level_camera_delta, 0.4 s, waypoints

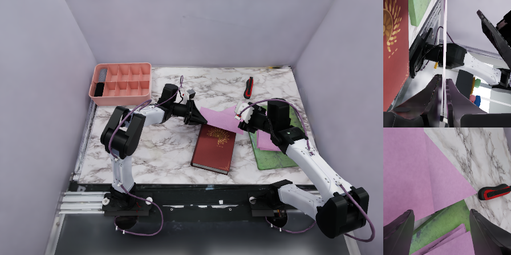R 227 744 482, -57 49 66, 37 -56 74, 54. L 66 793 487, 97 25 -4, 25 -96 9, 3. Camera 946, 1 87 49, 100 -1 0

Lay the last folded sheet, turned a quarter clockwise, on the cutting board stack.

R500474491544510485511 L517483538480499487497
